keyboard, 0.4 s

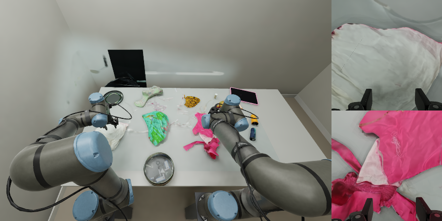R 372 856 502, 0 100 0, 60 0 80, 60. L -380 885 530, 0 100 0, 97 0 25, 60. Camera 976, 1 79 62, 100 -2 0

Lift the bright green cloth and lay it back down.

R> x1 L> r11 w1 x1
